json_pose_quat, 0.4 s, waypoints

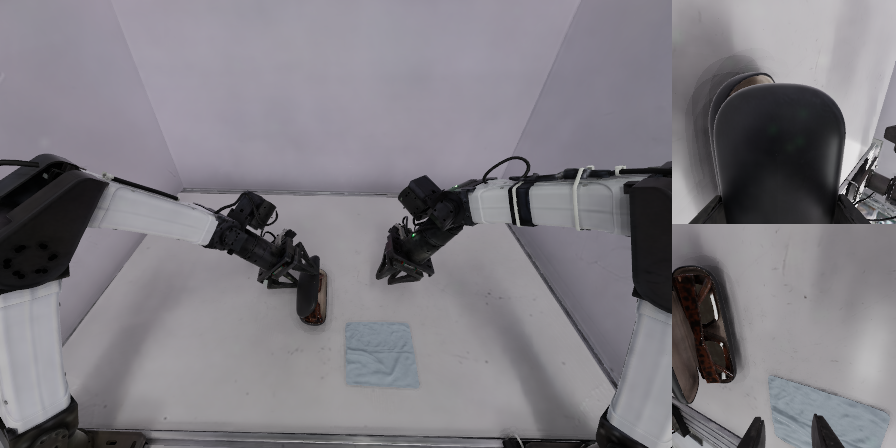R 312 -105 98, -1 49 -87, -5 -87 -49, 26. L 331 78 69, 3 -73 -68, 4 -68 73, 58. Camera -92 5 594, 76 0 -65, 2 -100 2
{"right": {"position": [0.312, -0.105, 0.098], "rotation": [0.255, -0.967, 0.024, 0.011], "gripper": 0.026}, "left": {"position": [0.331, 0.078, 0.069], "rotation": [0.399, 0.917, 0.025, 0.008], "gripper": 0.058}}

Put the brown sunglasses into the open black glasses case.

{"right": {"position": [0.308, -0.106, 0.112], "rotation": [0.266, -0.964, 0.012, 0.005]}, "left": {"position": [0.330, 0.076, 0.055], "rotation": [0.190, 0.981, 0.031, -0.001], "gripper": 0.053}}
